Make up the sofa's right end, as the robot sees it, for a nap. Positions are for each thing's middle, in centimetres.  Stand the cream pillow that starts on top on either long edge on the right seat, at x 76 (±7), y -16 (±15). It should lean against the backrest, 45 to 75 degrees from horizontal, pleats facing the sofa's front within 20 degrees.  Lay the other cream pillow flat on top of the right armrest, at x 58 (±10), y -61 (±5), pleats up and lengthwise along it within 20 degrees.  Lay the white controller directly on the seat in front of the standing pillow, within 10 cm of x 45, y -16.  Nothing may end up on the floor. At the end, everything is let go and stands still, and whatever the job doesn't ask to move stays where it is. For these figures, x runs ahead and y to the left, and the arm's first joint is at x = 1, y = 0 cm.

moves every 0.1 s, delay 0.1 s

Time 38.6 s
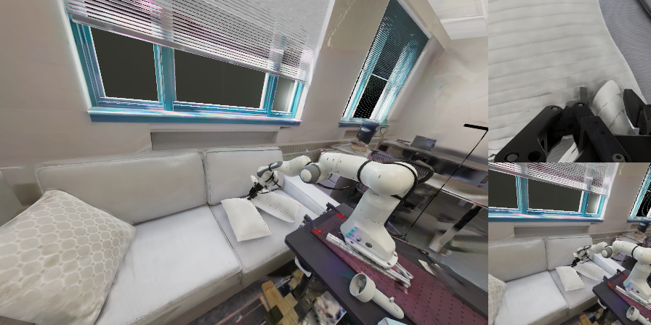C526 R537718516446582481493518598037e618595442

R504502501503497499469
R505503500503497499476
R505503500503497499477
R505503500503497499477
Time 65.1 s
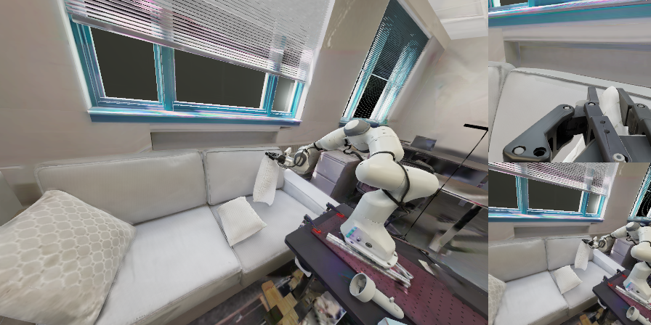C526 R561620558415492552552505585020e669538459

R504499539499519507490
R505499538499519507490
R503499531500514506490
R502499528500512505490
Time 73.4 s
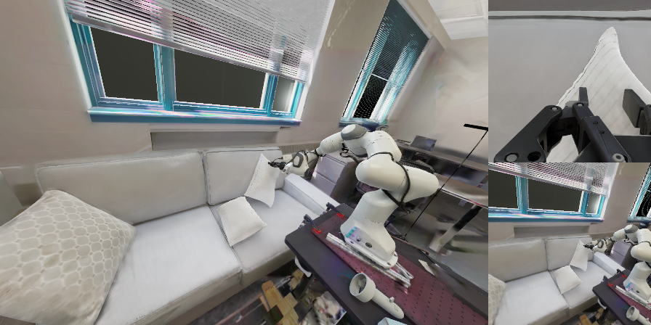C526 R577647566434522571575512565044e669545460

R518521466497493490500
R520527463496493489500
R515519469497494491500
R515521469496494491500
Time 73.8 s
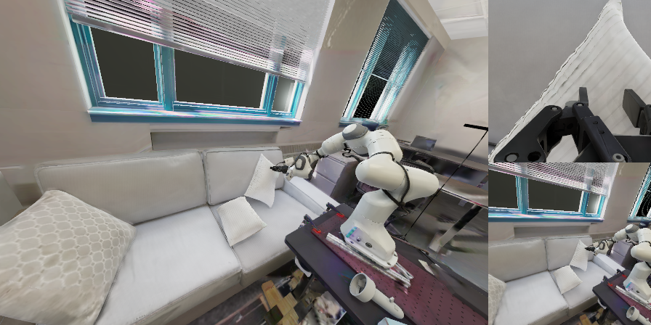C526 R583656558433531567572509568044e671544460

R515523468496494490500
R518528466495493489500
R513520472496494491500
R513522471496494491500
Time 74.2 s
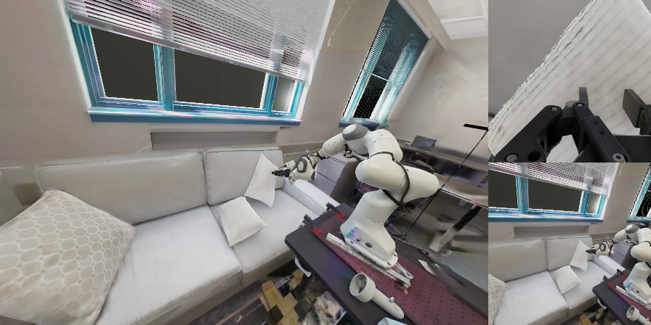C526 R587663553433538564571507571044e672544460

R512524470496494491500
R514530466495493490500
R509522472496494492500
R509525472496494492500
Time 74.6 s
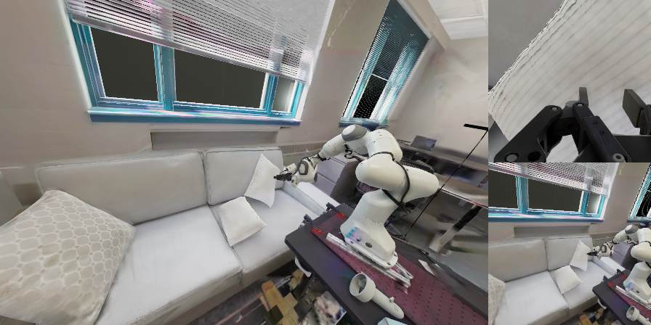C526 R592671547434545560568504573044e672544460

R509529472495493492500
R510536469495493491500
R510542469494493491500
R508546470495494492500
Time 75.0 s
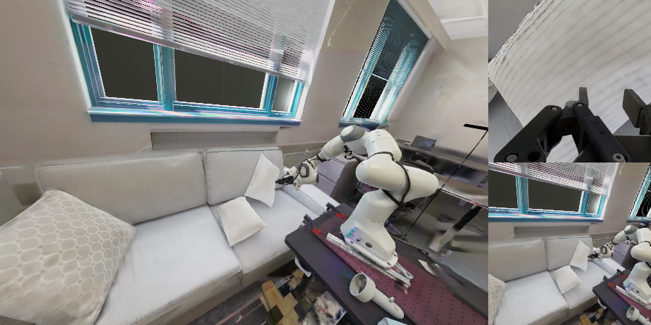C526 R597679541435553555565502576044e671545460

R507546473495494493500
R505548478495495493500
R504551482496496494500
R502548485496497494500
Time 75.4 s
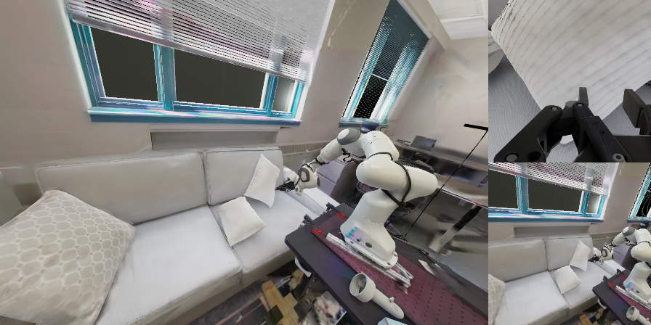C526 R601693533437561548561501579044e668550461

R501550487497497495500
R500552488497497495500
R499547490497497496500
R499550490497497496500
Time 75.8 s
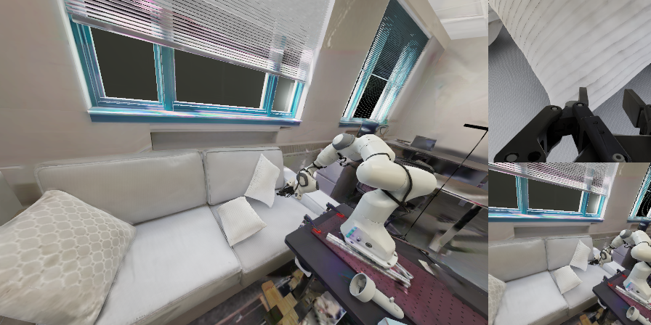C526 R603705530439565545559500580044e665558462

R499549490497498497500
R499547491498498497500
R498536493498498497500
R498531493499498497500e482524497
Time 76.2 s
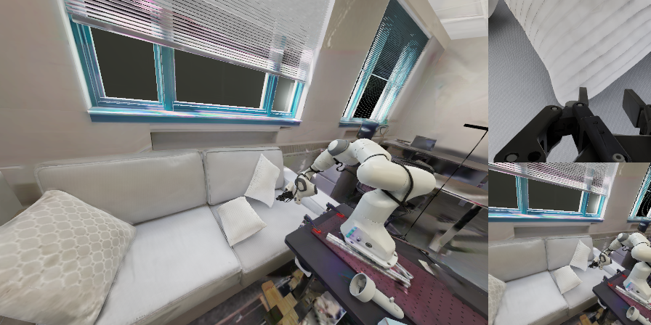C526 R605717528440567543558500582044e662567462

R497527494499499498500e482520497
R497525494499499498500
R495522494
R495520494499499500500
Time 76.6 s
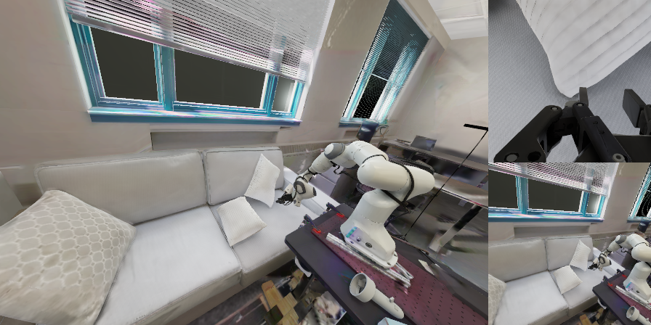C526 R606723527441569542557499582044e659571461

R496519494
R496518494
R496518493e487514497
R495518493499499500500e485513497
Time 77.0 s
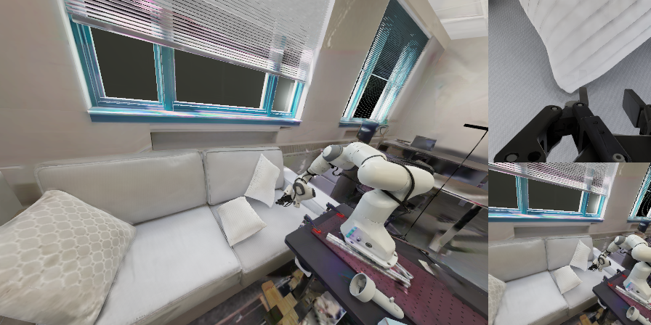C526 R606726527442570541557499582044e657574461

R494515493
R492511494
R493508494
R495507494
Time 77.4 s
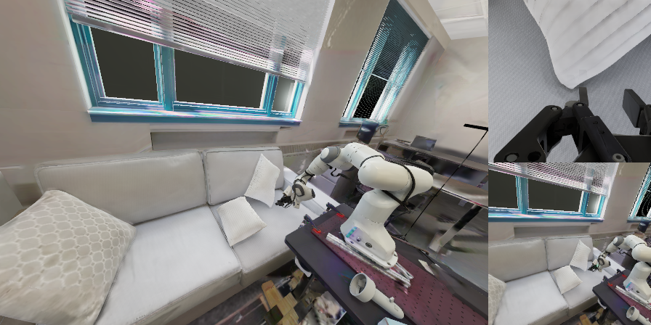C526 R606729527442571540556499583044e654576460

R497506495
R498504496
R499502499
hold
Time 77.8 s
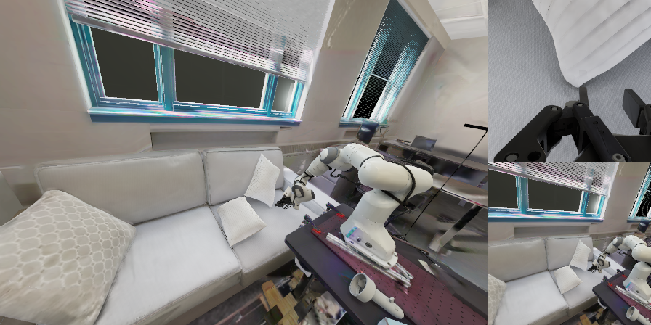C526 R605731525441571540556500583044e653578460

R499499501
R499498501
hold
hold
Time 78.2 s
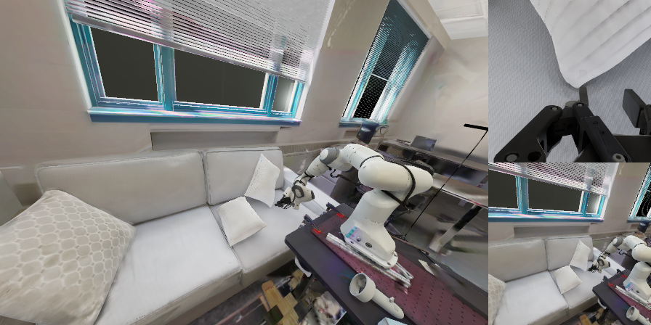C526 R605731525441570540557500582044e653578460

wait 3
R498501501
R495504502
R492506503
R490508504500499499500
R491510503
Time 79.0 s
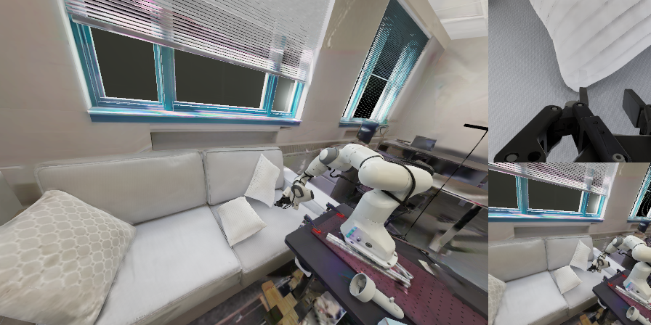C526 R603731526441570540556500583044e652578460

R491510504e483512495
R492510505e482512495
R491509507
R488507508
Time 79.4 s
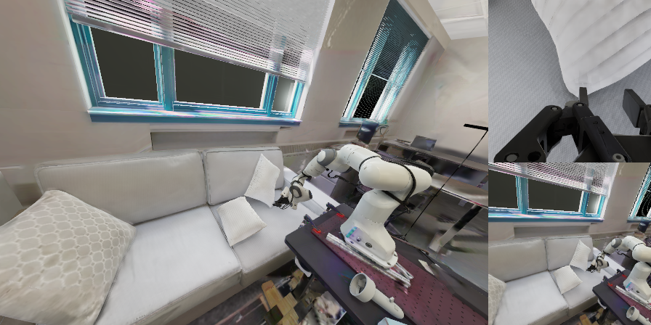C526 R600732527441570540555499584044e649580459

R491507507
R491506507
R489504509
R487503510e484510494
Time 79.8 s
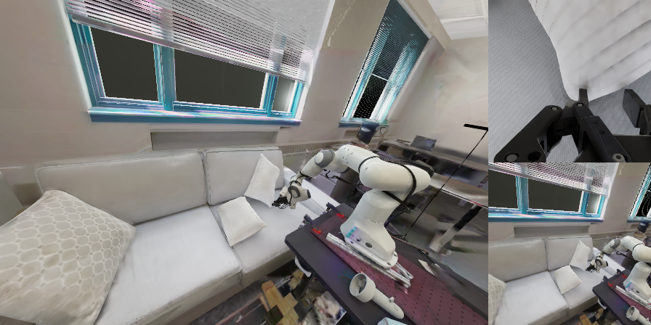C526 R598733528441571539555499584044e645581458

R485502512e482510493
R483501513
R481500514500501501505
R479499516500501502505
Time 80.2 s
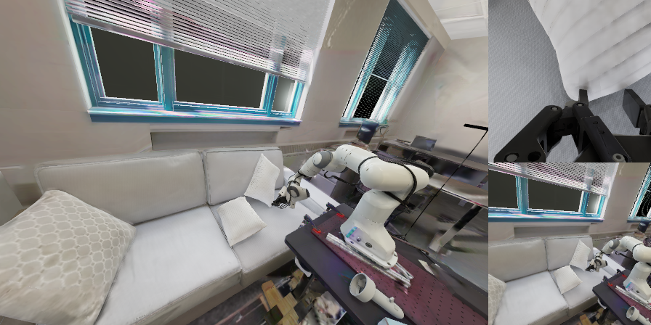C526 R597733529442572538554499584044e642582457

R480499516
R481499516
R482498515
R483498516
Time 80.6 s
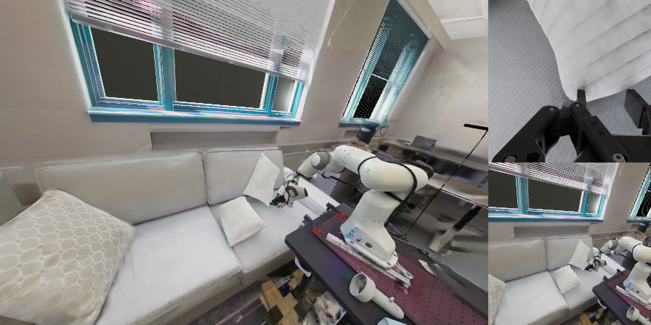C526 R594733531442572538554499584049e640583456

R482497516
R480497518e486512492
R478496519501501502500e485513491
R476495520501501503500
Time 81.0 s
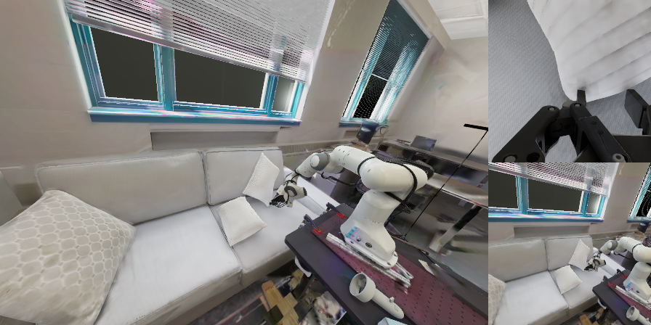C526 R593733531443573538554499584049e638584456

R475494521502502504500
R476494520502502504500
R482496517502502504500
R484496516502502504500
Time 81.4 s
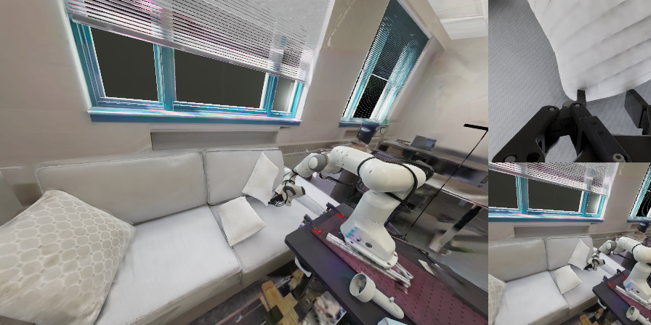C526 R590733533443573537554499584049e635585454

R487496514501502504500
R487496514501502504500
R488496513501502504500
R488495513501502503500
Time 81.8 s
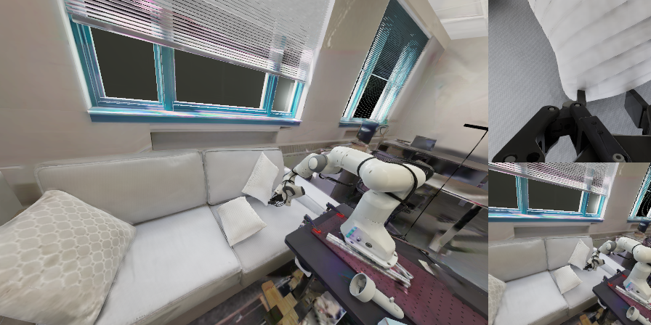C526 R590733533443573538554499584049e635585454

R488495513501502503500
R484493511501502503500
R480491509501502503500
R476490507501502503500
R472488505501502503500
R468487504501502503500
R468486504501502503500
R476488505
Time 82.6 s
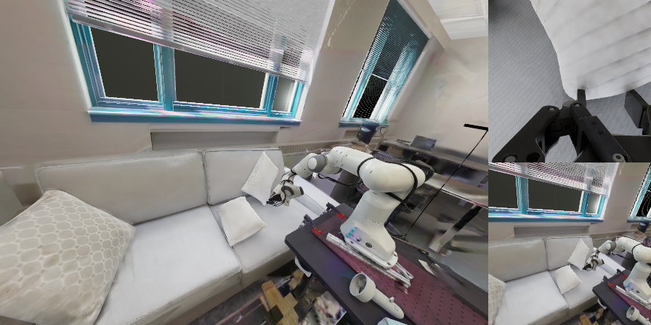C526 R585732532442572538554500584049e633585454

R482489506
R488490507
R491491506e493496499
R491492506e492496498
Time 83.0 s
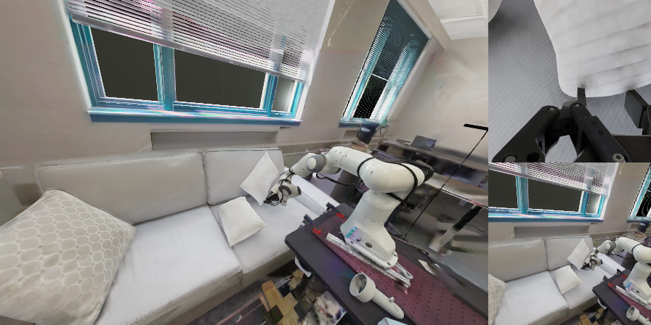C526 R579731532441571538555501584049e631585453

R490492505
R489492504
R492493504
R498495505
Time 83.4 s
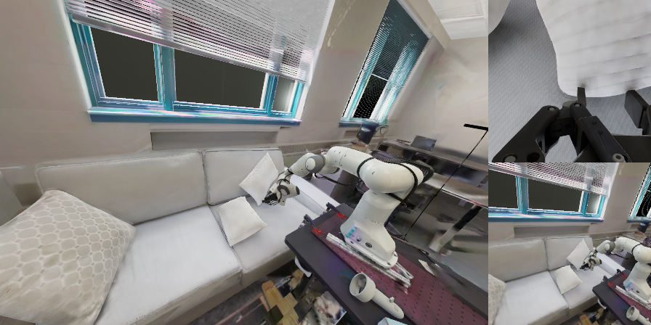C526 R575730532440570539555500584049e628585452

R503496504
R505497504
R505497504
R505498503
R505498503
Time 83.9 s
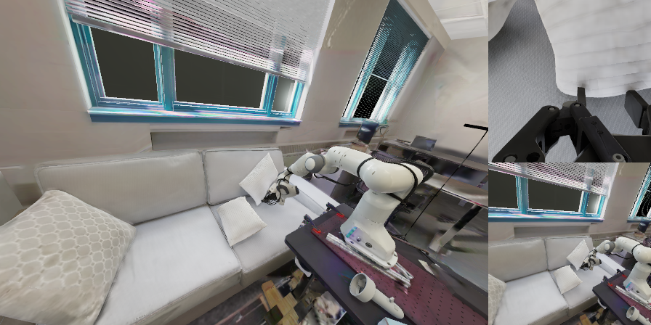C526 R574729532440570539555500584049e628585452

R504498503
R503498502
R502499501
hold
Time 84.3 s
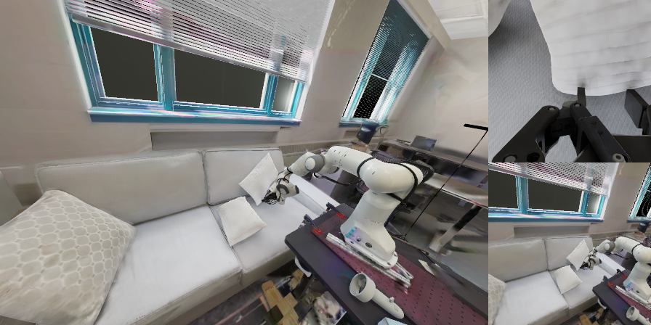C526 R575729533442571539555499583049e628585452

hold
hold
hold
hold
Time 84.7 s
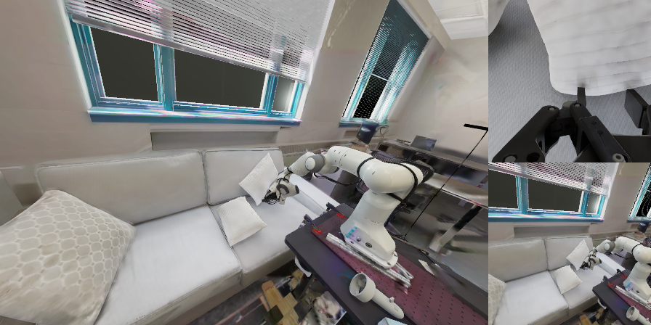C526 R576729533442571540556499583049e628585452

R499500498
R498500498
R498500498
R498500498
R498500498
R499500498
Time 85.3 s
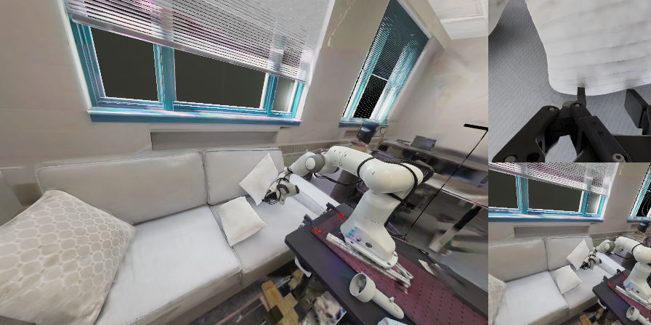C526 R576729533442571540556499583049e628585452

hold
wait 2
R508485493497499496500
R515470487494498493500
R516452487492499489489
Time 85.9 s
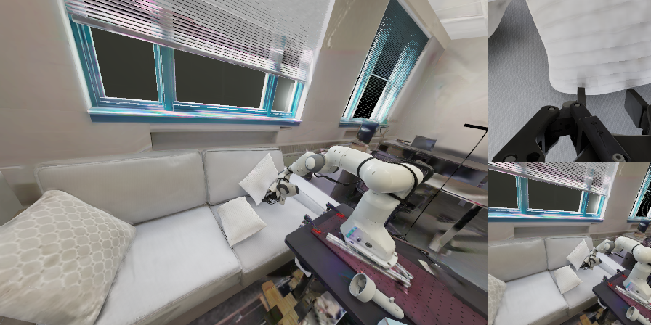C526 R576728533442571540556500583049e628584452

R514437488490499487489
R507427492489501487486
R501423494489502487494
R497423497490503487489
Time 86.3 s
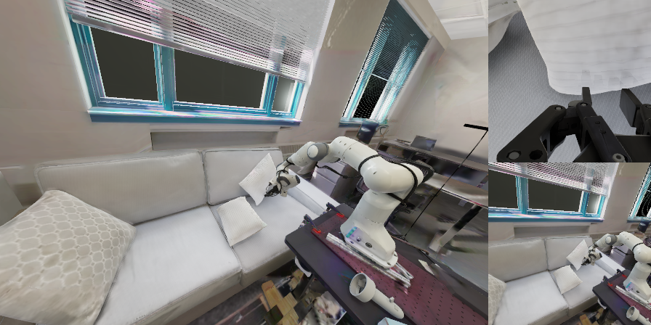C526 R579715533449579535557500582036e627568455

R495427499490504487493
R497448496493504490500
R497452502494507491495
R498453510495511492495
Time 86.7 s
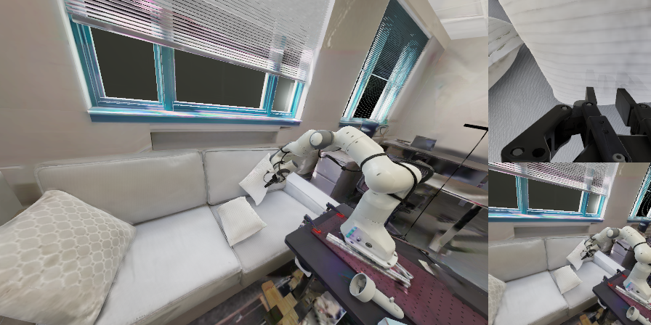C526 R575693536458586530560502580025e622550454

R495451522496515493492
R488449529497517496495
R483452533498518498492
R482457536499519499500
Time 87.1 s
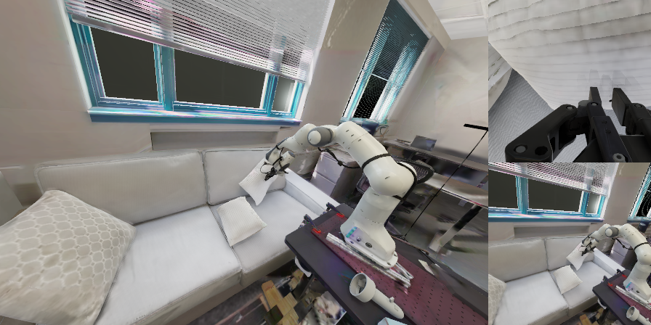C526 R574678543469589533572500569015e613541446

R481461539499520500494
R478462543500520500500
R480475533501513500500
R482489523501506499500
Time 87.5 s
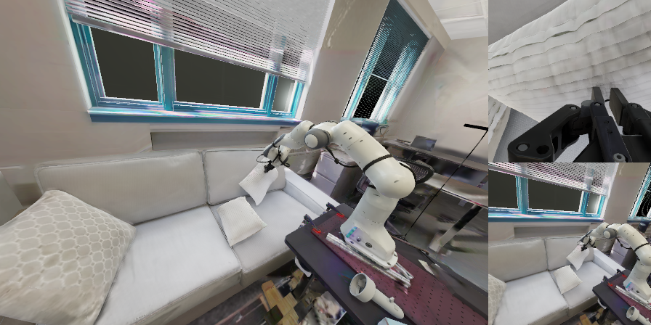C526 R571666551475590537585502553008e606539440

R486502512
R489507508
R489506508
R488503508501498499500
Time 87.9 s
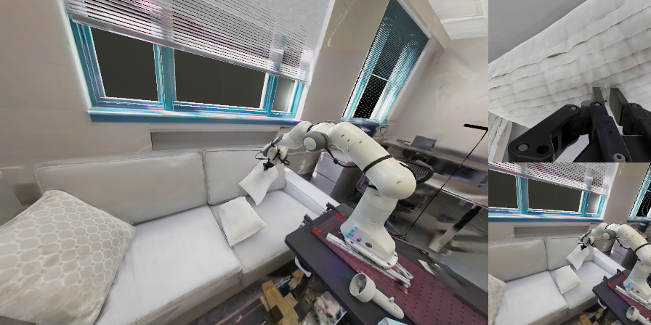C526 R570663555478589539588502547008e603540439

R487501507
R489500506
R491500505
R493499504
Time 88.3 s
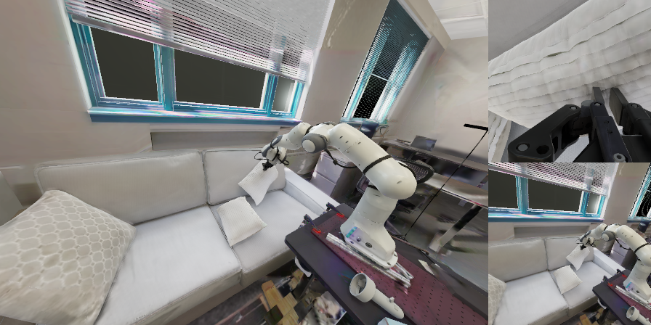C526 R569664556478590539588501548008e603542439

R493499504
R494499504
R494499504
R500501505
R506502506
R512504508501500500500
R517506510501501500500
R522508511
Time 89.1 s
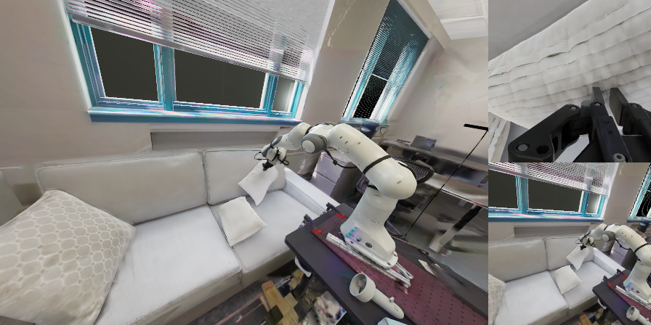C526 R569664556478590539588501547008e603543439

R526510513502502501500
R524509513
R525509513503502501500
R524509513503502501500
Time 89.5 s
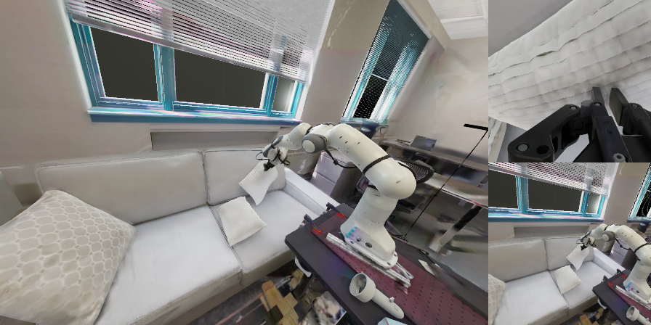C526 R572665557479590538589501546008e604543440

R524509513503502500500
R520508512503501500500
R519508512504501500500
R518508512504502501500
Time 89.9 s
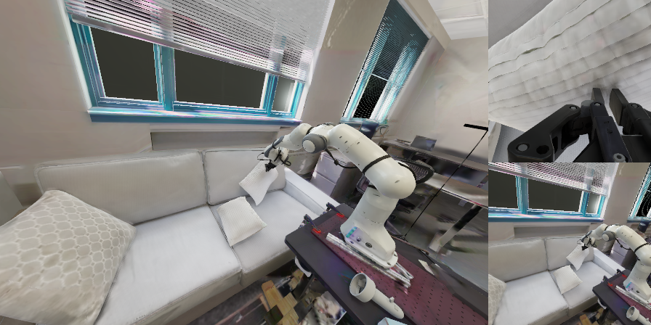C526 R576666558479590538589502545008e605543441

R518507513504502501500
R518507513504502501500
R518507513505502500500
R516506513505501500500
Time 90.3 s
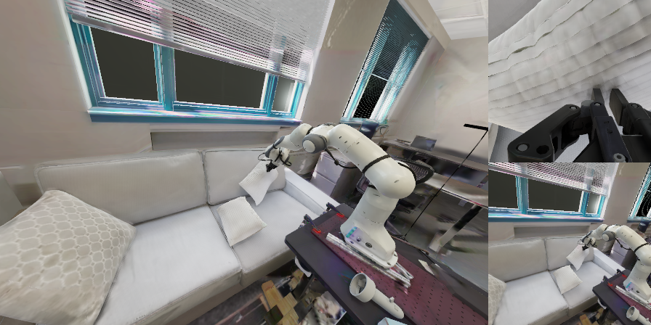C526 R578667559479590538590502543008e605544441

R513506512505501500500
R512505512505501500500
R510504512505501500500
R510504511505501500500
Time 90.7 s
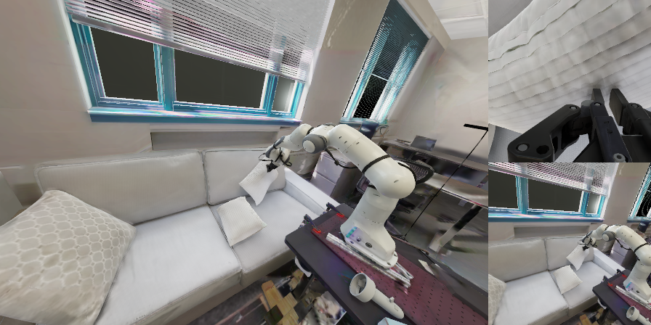C526 R579668559480590538590502543008e606544442

R509504511505501501500
R509503511505501501500
R508503511504500501500
R508503511504500500500
R507502510504500500500
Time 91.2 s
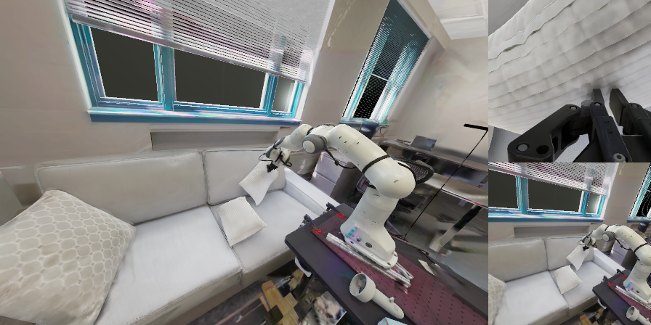C526 R580668559480590539591502542008e606544442

R506502510504500501500
R506502510504500501500
R502493501504499500500
R499484491503498500500
R487476487502498499500
R477469482501498499500
R465464482499499499500
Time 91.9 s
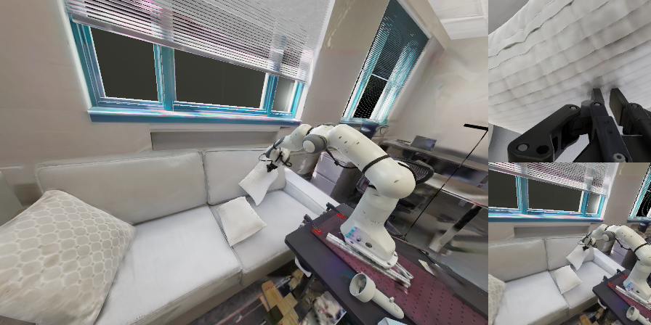C526 R580668559481590539590501543008e605544442

R456463483
R466470485497500500500
R471477489497500500500
R477484493497500500500
